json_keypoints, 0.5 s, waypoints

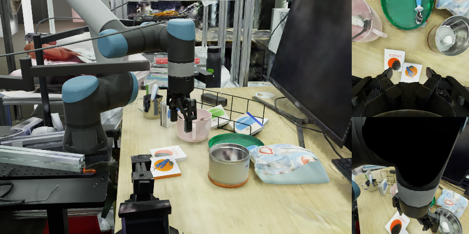R 283 -215 137, 0 0 -100, 23 -97 0, 85. Camera 27 -1256 586, 21 91 -37, 97 -23 0
{"arm": {"points": [283.7, -215.2, 256.8, 270.9, -164.2, 136.9, 295.5, -266.2, 136.7]}}

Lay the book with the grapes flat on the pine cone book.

{"arm": {"points": [203.9, -267.2, 180.6, 168.6, -227.5, 60.9, 238.0, -306.2, 60.3]}}
